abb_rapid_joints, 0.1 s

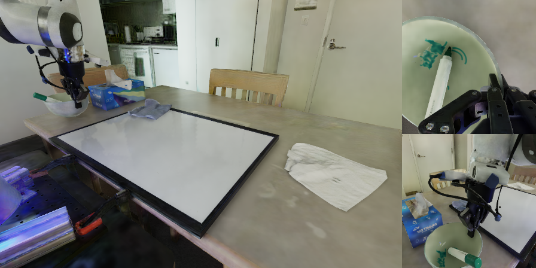R joints -7 22 44 -144 -14 167 -138, 351 351 71, -1 22 -97, 9 -97 -22, 6. Camera 38 -447 304, 72 53 -44, 59 -81 0
MoveAbsJ [-6.7,21.6,44.3,-144.3,-14.1,166.7,-138.5], vmax, fine, tool0;
g_MoveTo 5.7;

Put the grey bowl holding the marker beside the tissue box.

MoveAbsJ [-3.5,24.3,40.5,-143.2,-16.4,167.1,-137.8], vmax, fine, tool0;
g_MoveTo 0.0;
